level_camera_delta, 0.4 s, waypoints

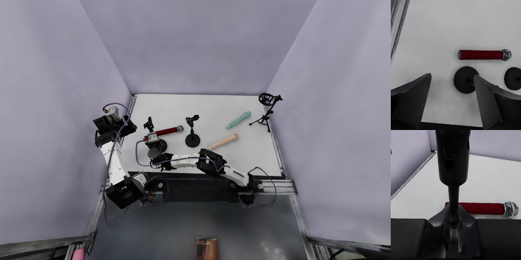R -267 801 439, -28 -2 96, 96 2 28, 11. L -396 736 453, 1 60 80, 94 -28 19, 66. Camera 978, -1 86 51, 100 1 0

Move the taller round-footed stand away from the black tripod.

R503517498500501494539 L500500500500500500501
